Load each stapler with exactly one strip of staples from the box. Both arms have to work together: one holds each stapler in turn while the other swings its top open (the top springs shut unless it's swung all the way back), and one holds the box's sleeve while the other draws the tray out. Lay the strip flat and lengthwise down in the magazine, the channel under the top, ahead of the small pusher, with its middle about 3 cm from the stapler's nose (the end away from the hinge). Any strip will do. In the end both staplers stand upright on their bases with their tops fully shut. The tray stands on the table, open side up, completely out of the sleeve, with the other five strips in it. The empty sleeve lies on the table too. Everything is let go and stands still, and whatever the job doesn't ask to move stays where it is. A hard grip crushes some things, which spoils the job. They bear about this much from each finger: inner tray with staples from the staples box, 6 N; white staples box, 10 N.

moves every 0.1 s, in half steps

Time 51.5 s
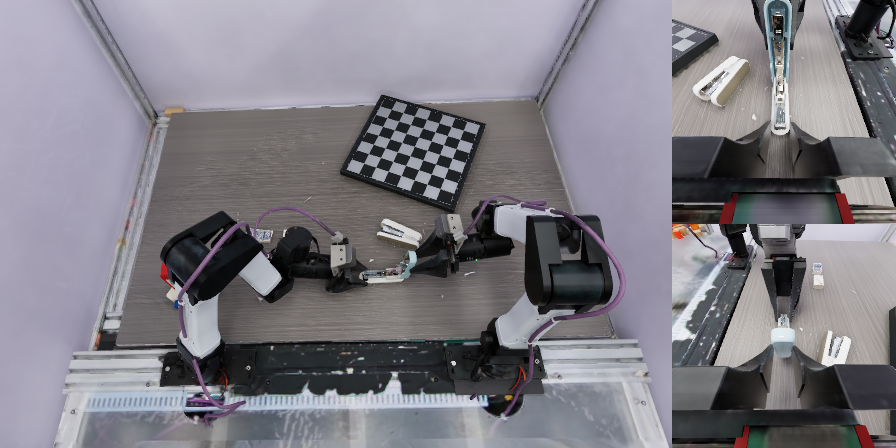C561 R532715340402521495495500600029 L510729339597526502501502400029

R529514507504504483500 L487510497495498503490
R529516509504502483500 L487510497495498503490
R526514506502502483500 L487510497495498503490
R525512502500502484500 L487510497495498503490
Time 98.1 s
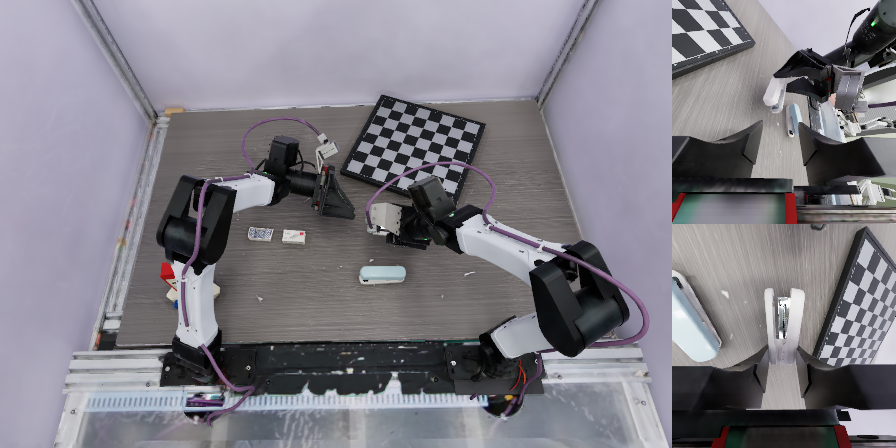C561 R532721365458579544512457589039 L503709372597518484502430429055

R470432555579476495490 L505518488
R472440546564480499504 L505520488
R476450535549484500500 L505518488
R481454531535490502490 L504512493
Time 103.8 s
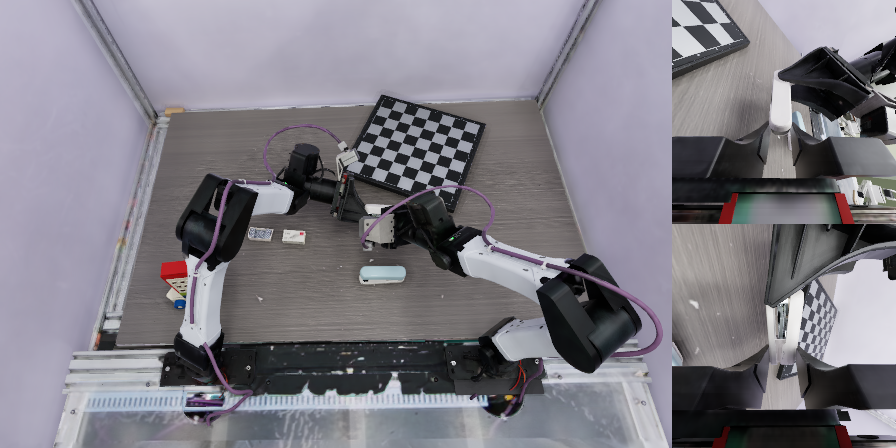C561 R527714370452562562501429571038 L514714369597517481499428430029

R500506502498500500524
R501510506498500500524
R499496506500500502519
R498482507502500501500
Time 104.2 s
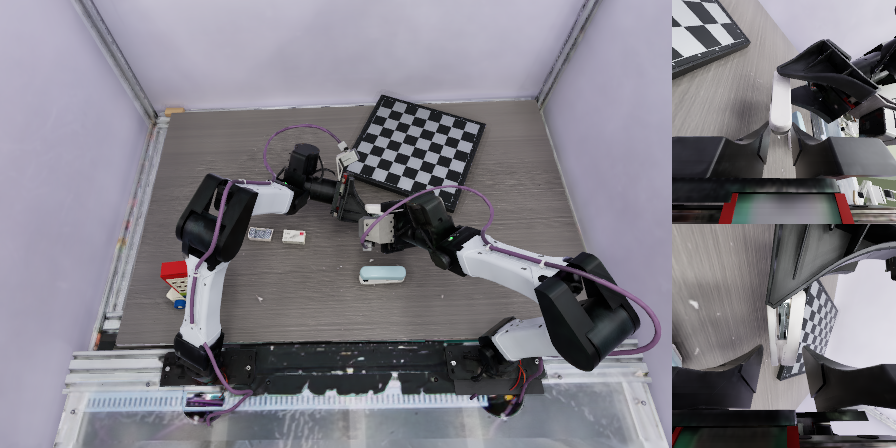C561 R527714370452562562500430571061 L514714370597517481499429430029

R499460488501500506500
R501442469500498508500
R508436432475494516500
R515444402449492525500
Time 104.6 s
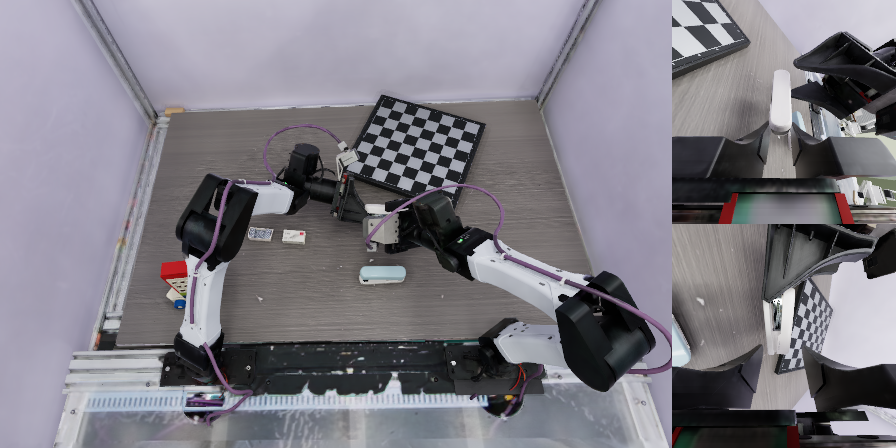C561 R528707366449561561502430571061 L514714370597517481499428430029

R498448433433490539500 L500500500
R485454473428490549500 L500502500504502499490
R476482512429492555488 L497514503520506497490
R467504527432492558488 L495526505536510497490
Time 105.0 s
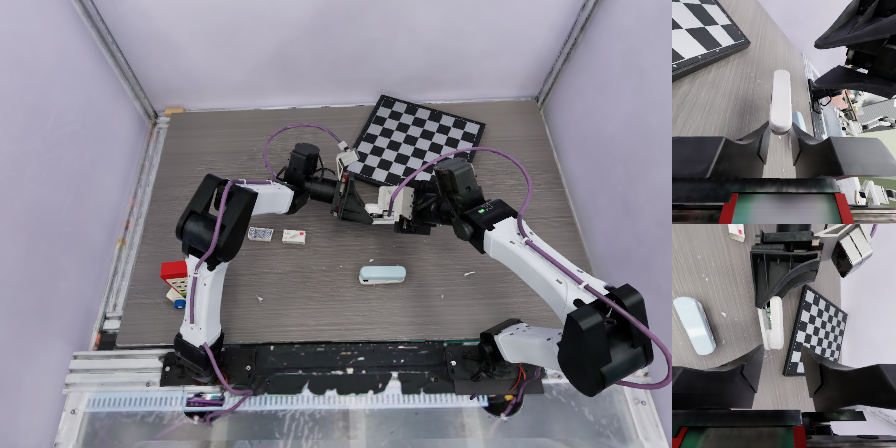C561 R528699368436562545515452586054 L514714370597517481498431428029

R470530512432492558492 L494538508561518495490
R472538503434494560500 L492548510577522493490
R471542499444498555500 L492550510581524494490
R470546503450500549500 L494550508579524495490
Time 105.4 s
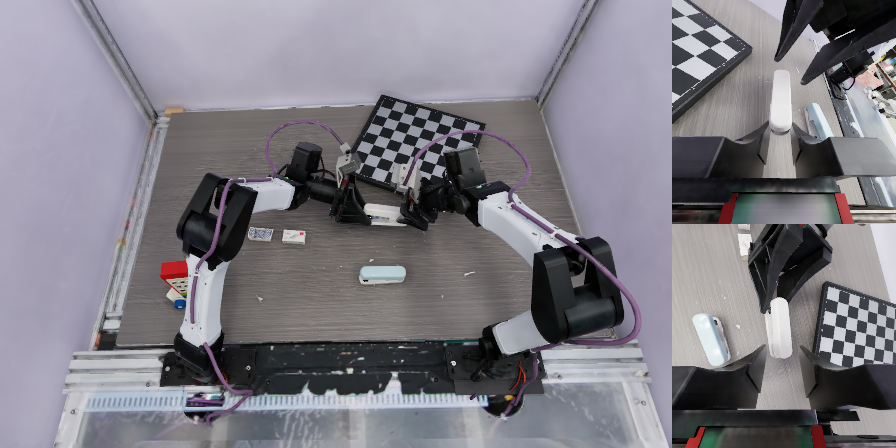C561 R527708371423557529524484596050 L513718372595521479489458410029

R460542504468498537500 L497548503571522495490
R454542499481498523500 L498546500565520496490
R462532487487498514500 L499552496555518497490
R472520480488496509500 L499556494549514498490
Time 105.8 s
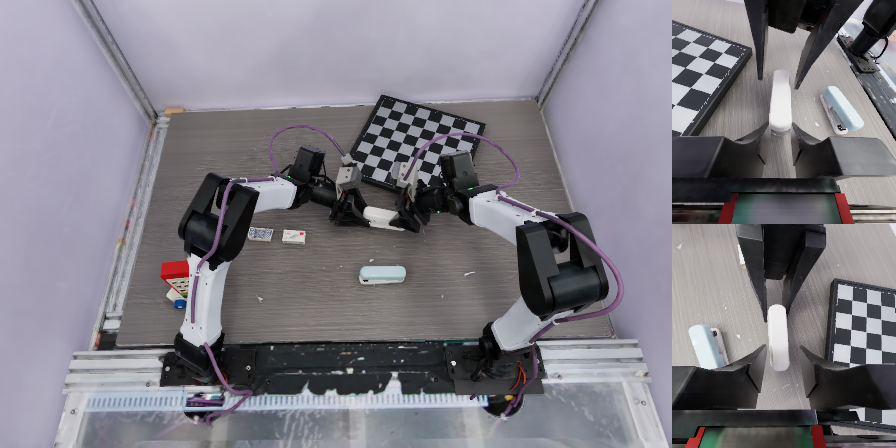C561 R524715373418552525527495596050 L514722373594526478480488403029

R478510479487496507500 L497560495533510498490
R486510479487496505500 L496562491518506500490
R488510478487496505500 L496552491508504500490
R488510478489496505500 L496542491
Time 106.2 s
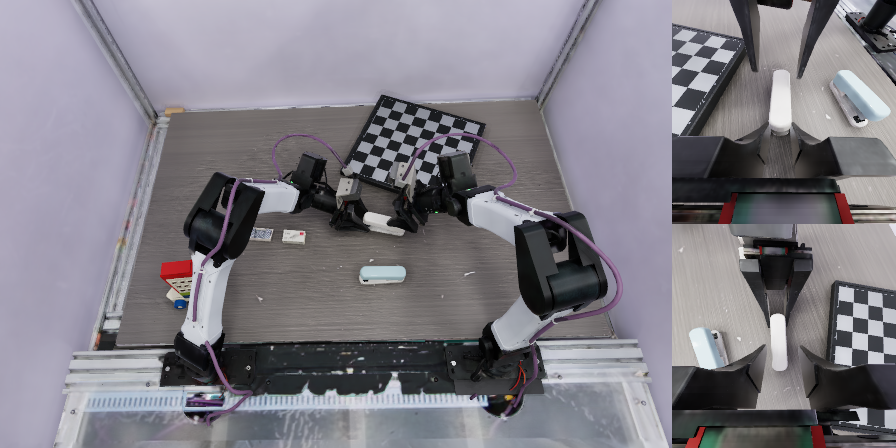C561 R523715373418551525527496596050 L513728373593528478478497403029

R488510478489496505500 L496526491
R488510478489496505500 L498518490
R489508480488496503500 L497518488
R492506485492496502500 L495518489
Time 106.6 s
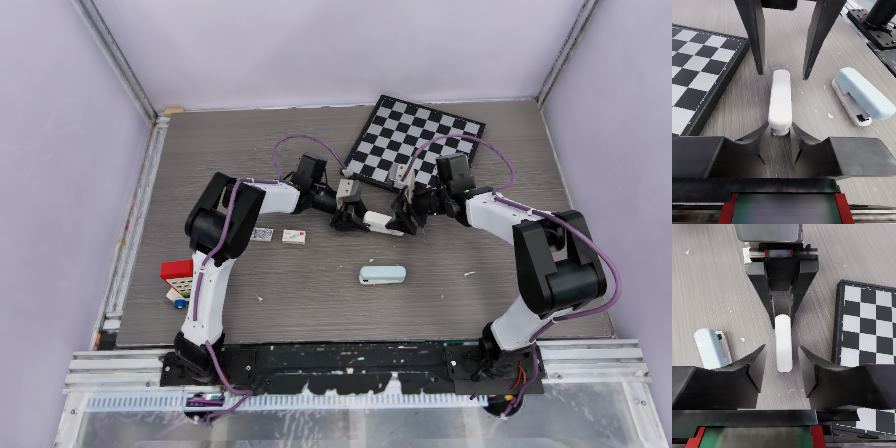C561 R522716371417551523526499597050 L514729373593528478478498403029

R496502491 L495518487
R501500494 L495516489
R501500496 L498512492
L498512492
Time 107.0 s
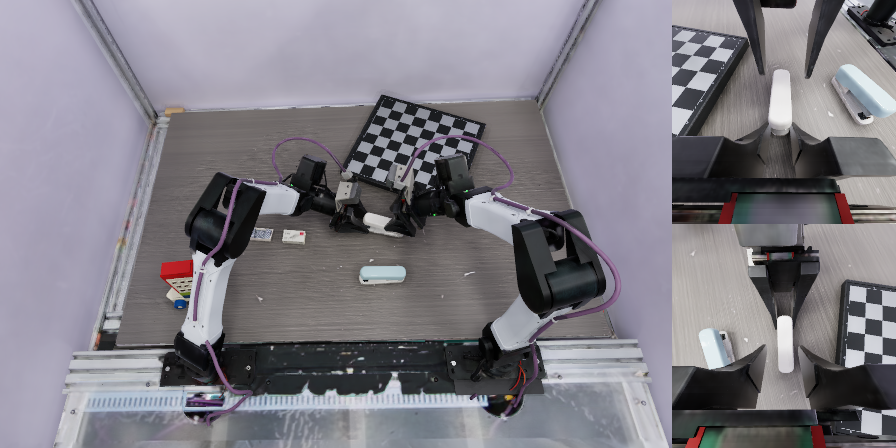C561 R521716370417551521525501597050 L513730373594528478477500403029

L498510492
L498510492
L498510492
R501498504 L498510492
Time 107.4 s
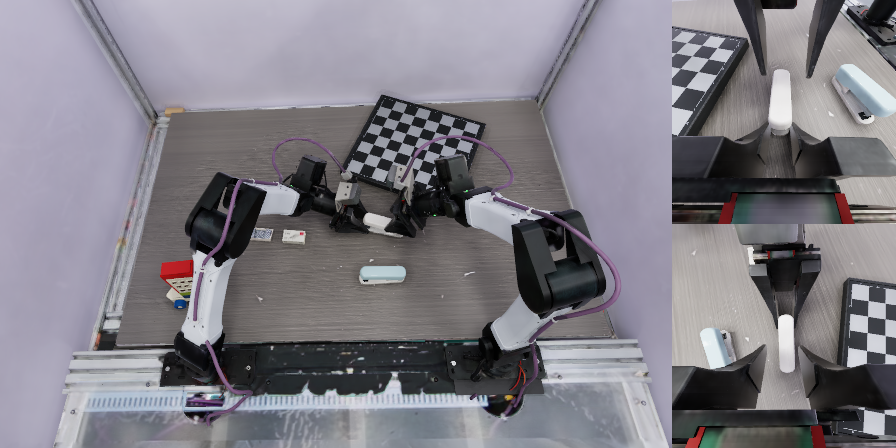C561 R522717370417551521525502597050 L513730373594527478477501403029

R501498504 L496508493
R501498504 L496508493
R501498504 L496506493
R501498504 L498506492
R501498504 L499506494
R501498504 L499506494
R501498504 L499504494
R501498504 L499504494
R501498504 L499504494
R501498504 L499504494
R501498504 L499506494
R501498504 L499506494
R499498504 L499504494
R497500505502500501494 L497504495
R493502506502500501494 L499504494
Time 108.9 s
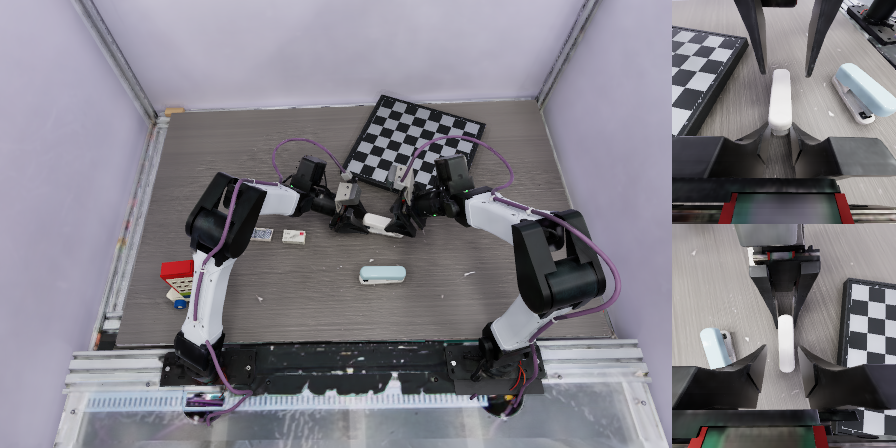C561 R521717370417551521525501597047 L513730373594527478477501403029

R484512510502498501495 L499504494
R474522513 L499504494
R468534514500494500500 L499506494
R465534515 L499504496
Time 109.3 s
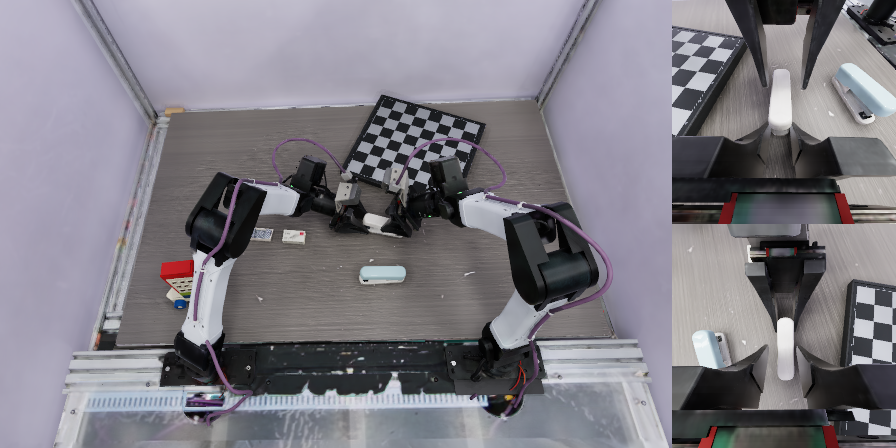C561 R519721371416551519523502597044 L513730373594527478477501403029

R471530517 L499504494
R477528516502500501500 L499504494
R483518515 L499504494
R488514511 L499504494
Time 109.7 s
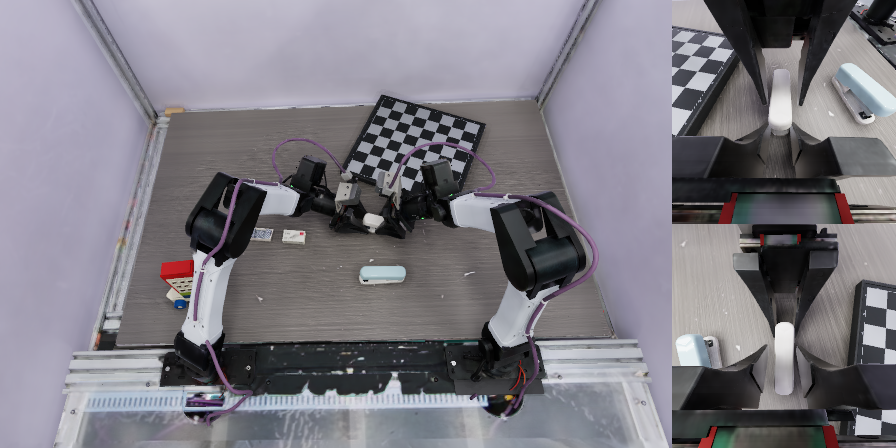C561 R516725372416551517521501598044 L513730373594527478477501403029

R492508508 L499504494
R495504505 L499504494
R497506503 L499506494
R498506500 L499504494
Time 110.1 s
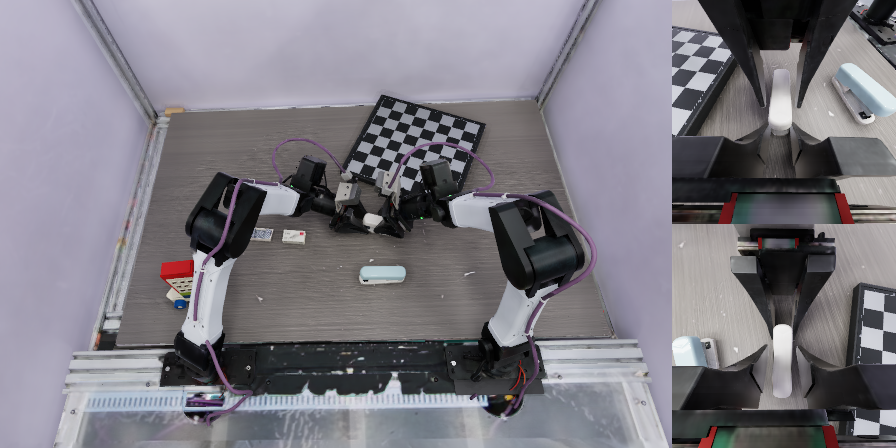C561 R515725373415550518521500598044 L513730373594527478477501403029

R498508500 L497504497
R498508500 L499504494
R500506500 L499504494
L499504494
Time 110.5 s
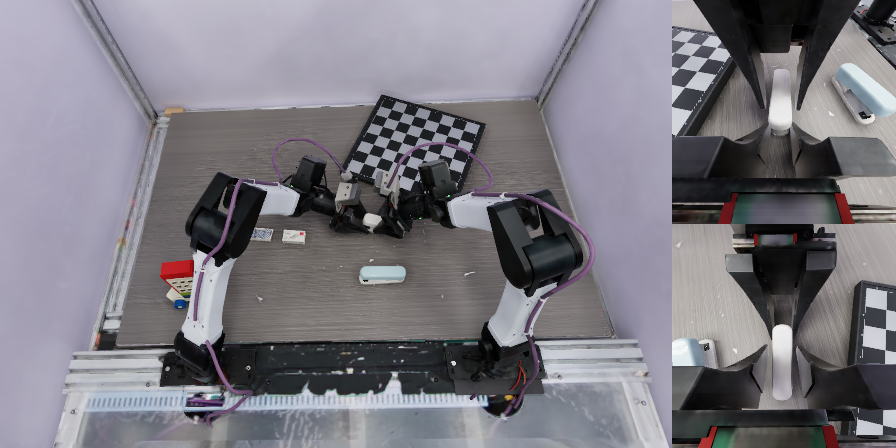C561 R515726373416551518522501598044 L513730373594527478477501403029

L499504494
L499504494
R500500498500500500480 L499504494
R500500498500500500480 L499504494
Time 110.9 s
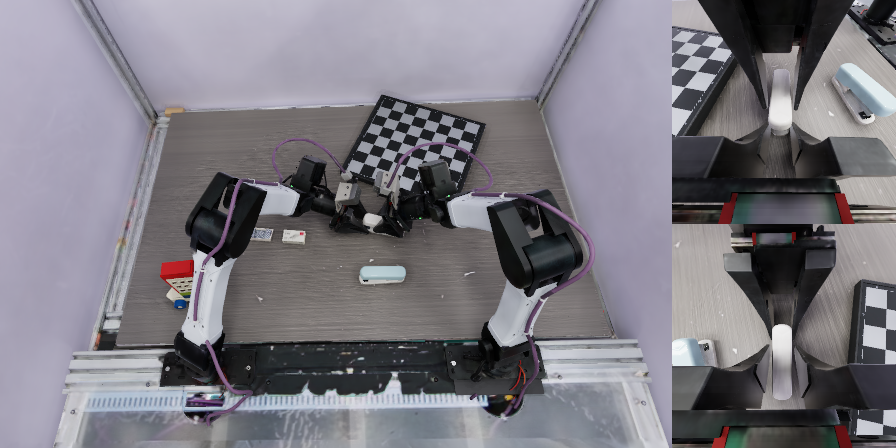C561 R515726373416551518522502597034 L513730373594527478477501403029

R500500498500500500486 L499504494
L499504494
L499504494
L497504497
R501482504504498501506 L499504494
R500466508505498503500 L499504494
R504454507506500507500 L499504496
R510442508507500511500 L499504496
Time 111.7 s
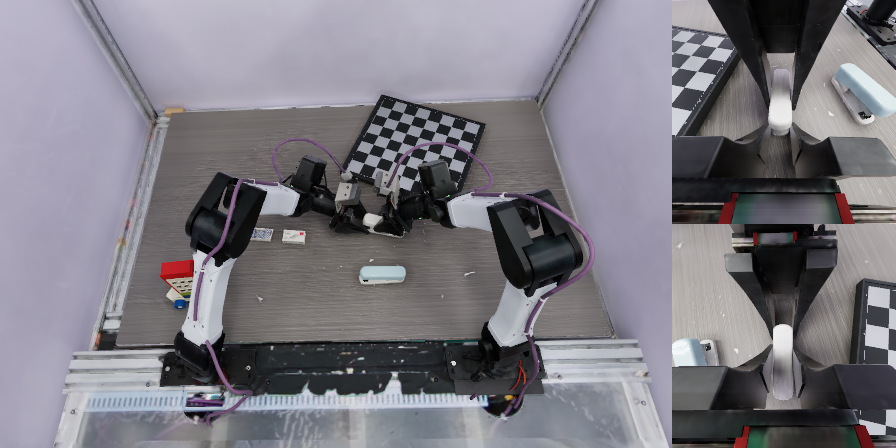C561 R515726372416551518522502597029 L513730373594527477476500403029

R518430508510498514500 L497504497
R522420505513496519500 L498504499
R533418500512496522500 L498504500
R542422496510496524500 L498504500
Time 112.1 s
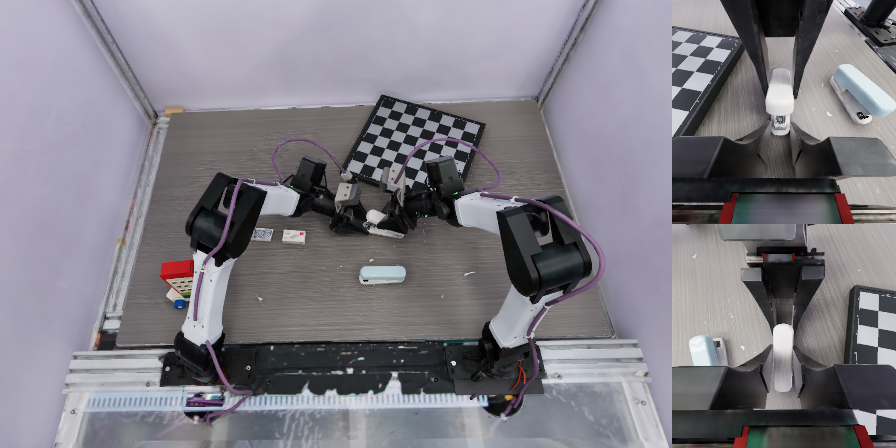C561 R517721371414548517521503598029 L513730372594527477476500403029

R553434491510496524500 L498504500
R561446487510496522500 L498506500
R566464486509498520500 L498506500
R568476483509498518500 L498504500
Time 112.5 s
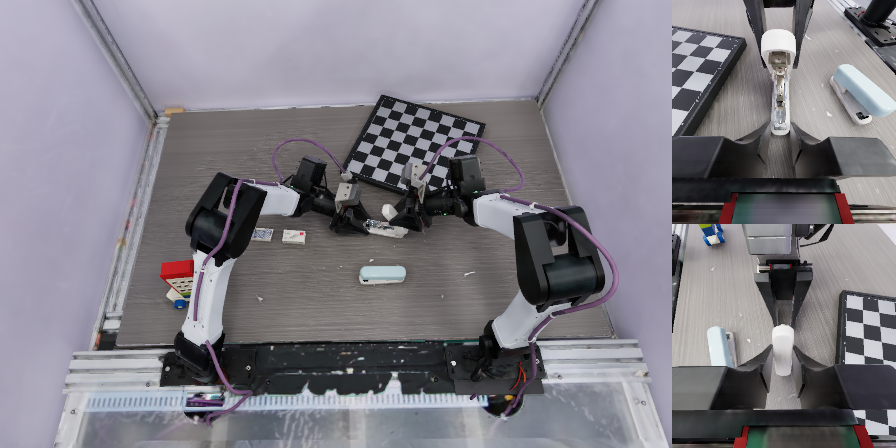C561 R524714370409537517520504598029 L513730372594527477476500403029

R566492484508500517500 L498506500
R565502486508502515500 L498504500
R561510487507504513500 L498504500
R559520488504504509500 L498504500
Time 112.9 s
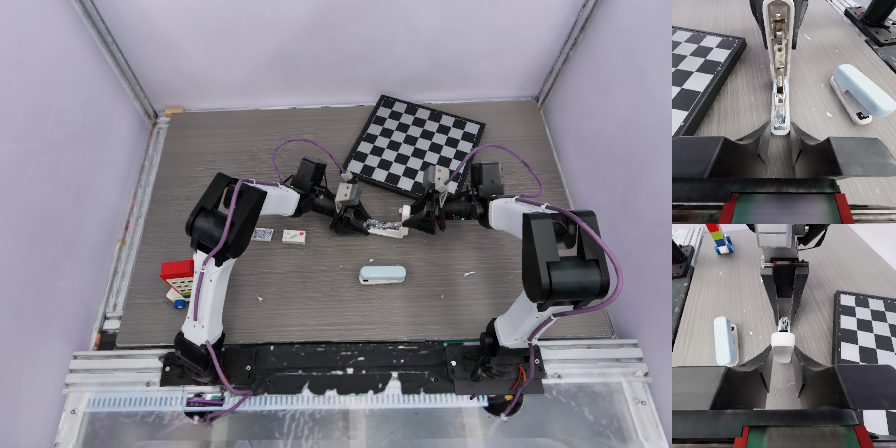C561 R532713368406528518519502598029 L514730372594527477476500403029

R549524490504504507500 L498504500
R543528491503504505500 L498504500
R533526494 L498504500
R526524496 L498504500
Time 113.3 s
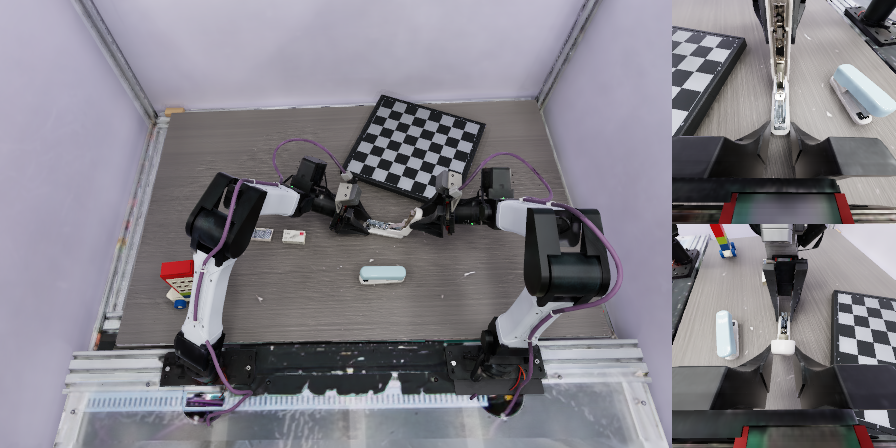C561 R535714368404523518519501598029 L514730372594527477476500403029

R520522497499504494500 L498504500
R518520498497504495500 L498504500
R518520498497506495500 L498504500
R516520498497506495500 L498504500
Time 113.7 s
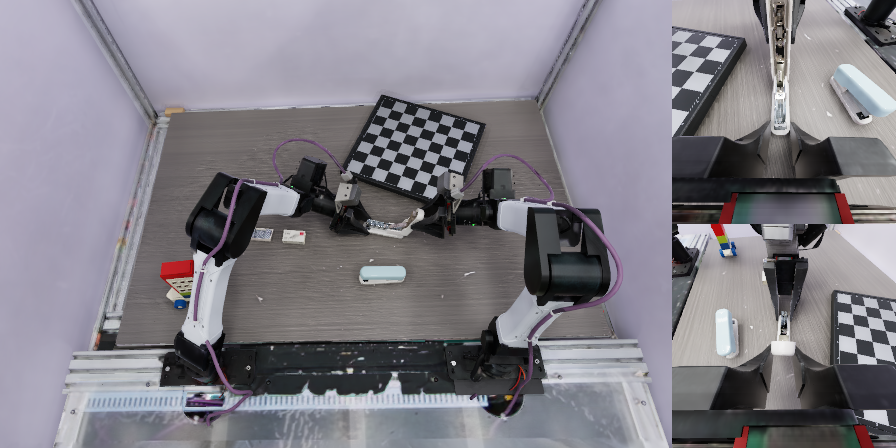C561 R536715367404522518519500598029 L514730372594527477476500403029

R514518499495506495500 L498504500
R512516499497504495500 L498504500
R510514500497504497500 L498504500
R504512501 L498504500
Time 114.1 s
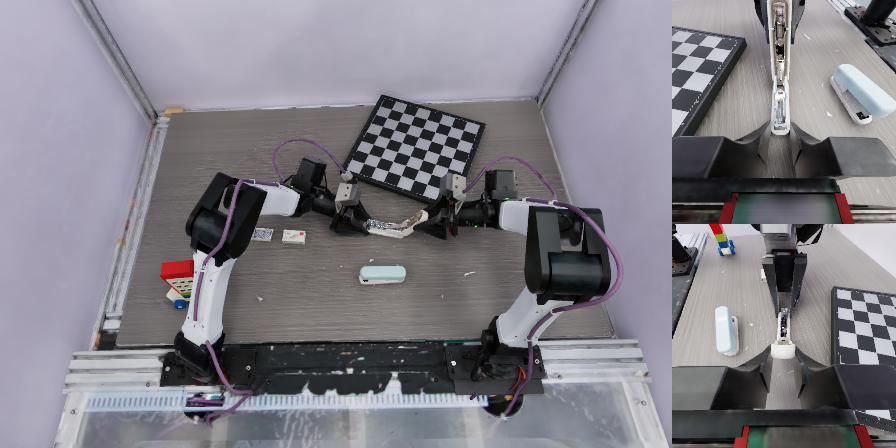C561 R537715367404523519520501598029 L514730372594527477476500403029

R502508501 L498504500
R502508501 L498504500
R502508501499502496515 L506484509499498502525
R502510501497502497515 L516464515499498502525
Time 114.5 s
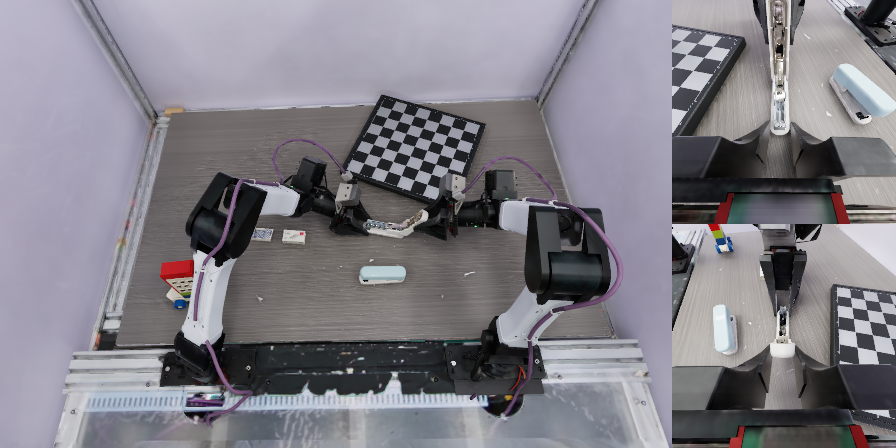C561 R538717368405525520521500598037 L514730371593527476475498403041

R500506500498502499512 L515450521502498501522
R493492496 L515438535512496499500
R490484492499496506500 L507430544516496496500
R490482494499496506500 L499420548521496493500
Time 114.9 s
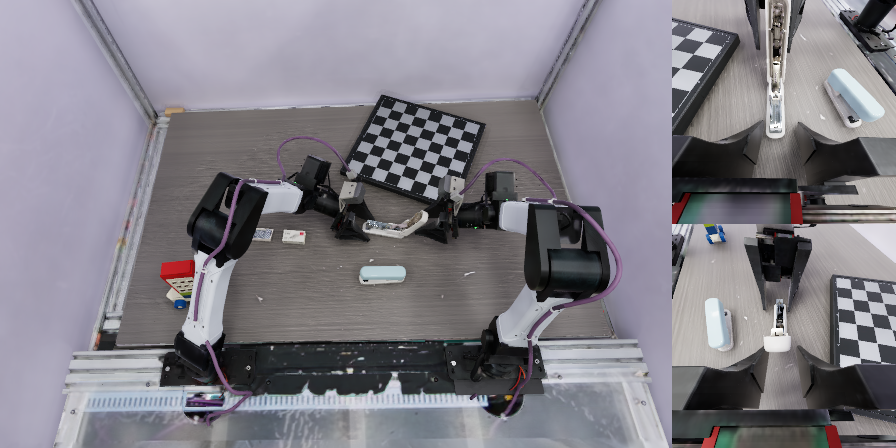C561 R539719368406528522523501597043 L514730370592529473475491404052

R490482494501496506500 L475400547515486501500
R491482496499496506500 L450382547509476510500
R493484496501496506500 L415378550504454524500
R495484497501498506500 L387388553502438534500
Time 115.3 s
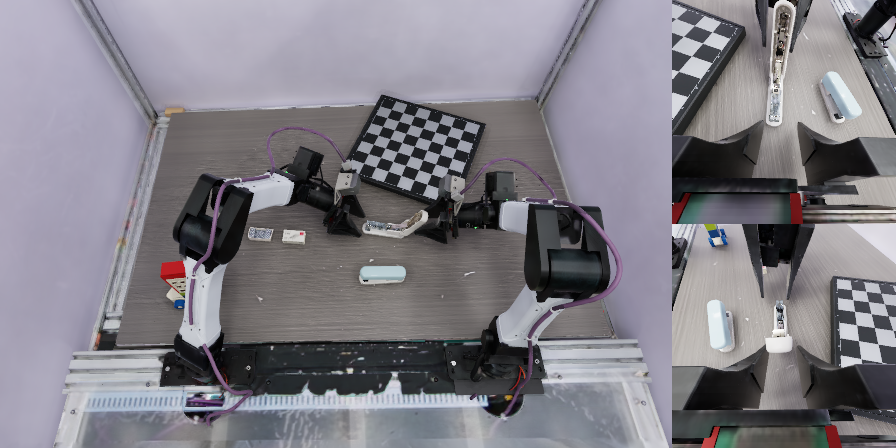C561 R539718368406527521523502597043 L506723371590538481486484402052

R496488499 L379410544497426540507
R498492499 L383430543496420540507
L391442541497416538505
L395444542498414535500
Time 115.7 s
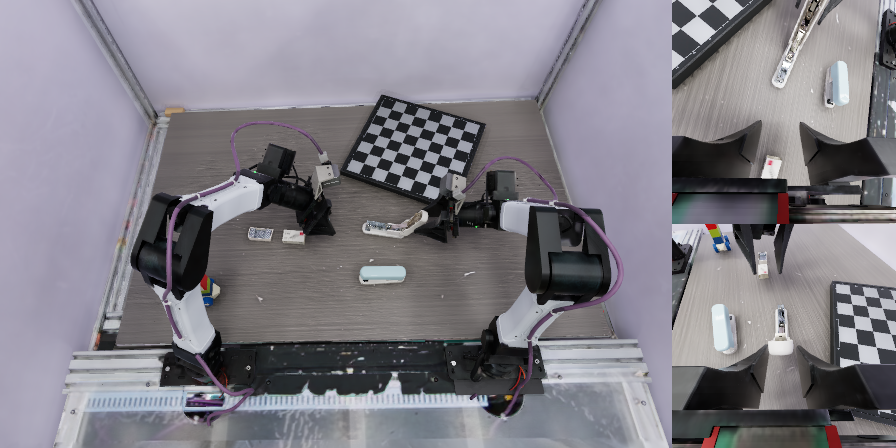C561 R538717367405525521522502598043 L491718370582557502518477404059

L396440546502412533500
L397436550505410530500
L395436549509408527500
L394436547510406524500
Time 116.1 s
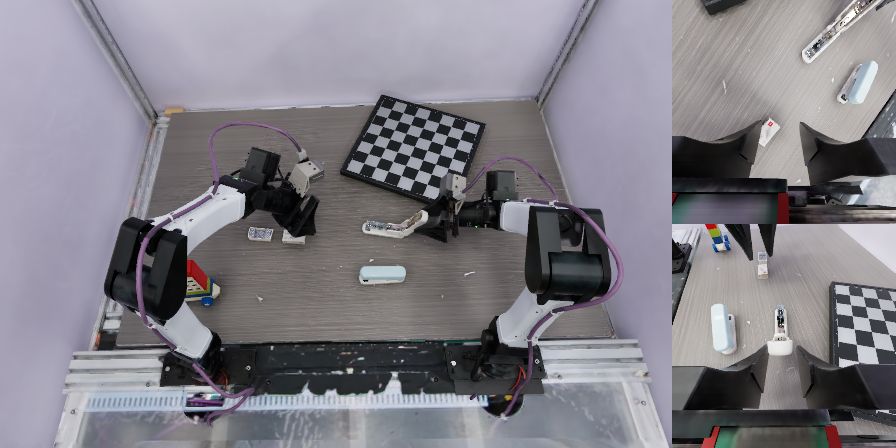C561 R538717368405525521522501598043 L474716369560575527560480422059

L392436545514404523500
L390434546517404520500
L383438543523406519500
L376442541527408516500
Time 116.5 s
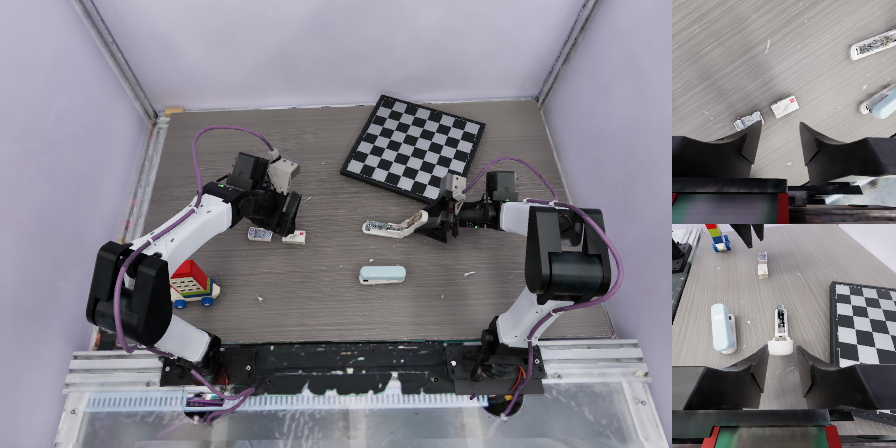C561 R538717367405525521522501598043 L459715368533584544587491452059

L378456539530418511500
L382466538532430506500
L415494540532448503500
L448512548535462500500
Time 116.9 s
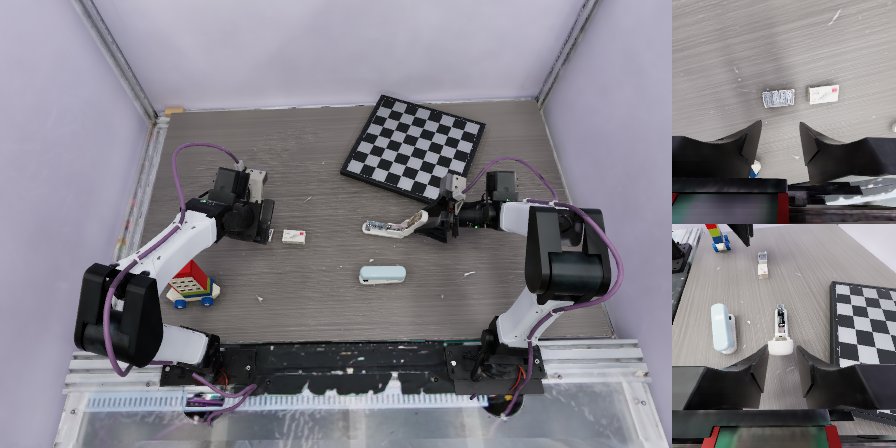C561 R538717367405525521522501598043 L444719364512587549597499477059

L481500558536476495500
L494480567537484493500
L501456578539488492500
L503446578539490492500
